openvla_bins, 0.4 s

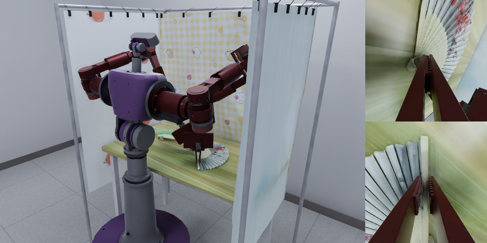R 85 217 1494, 0 99 11, -100 0 0, 10. L 89 157 1616, 56 82 8, 76 -47 -45, 0. Camera 741, 0 -94 -34

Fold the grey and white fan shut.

129 128 129 129 128 128 14 128 132 130 128 128 128 0
